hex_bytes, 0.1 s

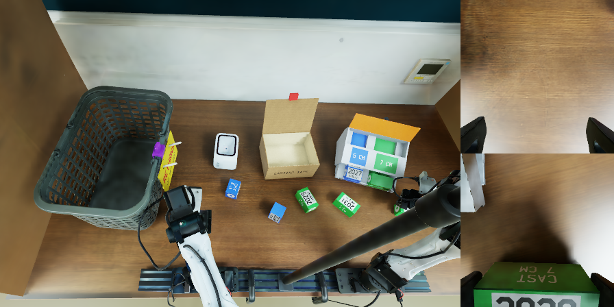R 683 903 368, 6 96 26, 97 1 -24, 80. L -84 836 285, -1 91 42, 100 0 2, 75. Camera 940, 3 84 54, 100 -4 0

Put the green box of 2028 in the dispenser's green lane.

8017FF7FC8008008004EB8008008008008008003DB
